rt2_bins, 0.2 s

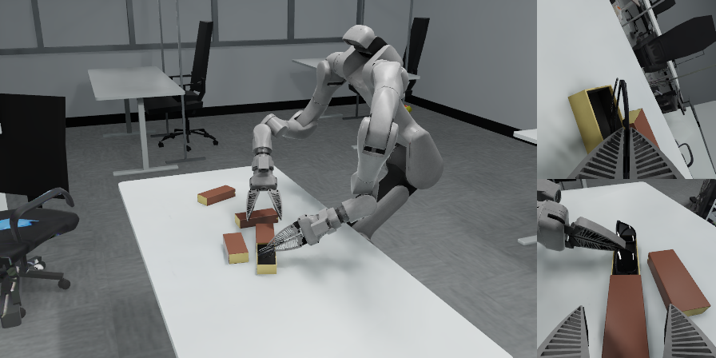R 399 56 84, 22 69 -69, 95 -31 0, 106. L 439 229 58, 89 -22 -40, 28 -44 85, 4. Camera 983 1685 861, -32 -88 -34, -94 35 0

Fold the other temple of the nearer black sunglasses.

0 128 128 128 128 128 128 26 127 124 128 128 128 128 255
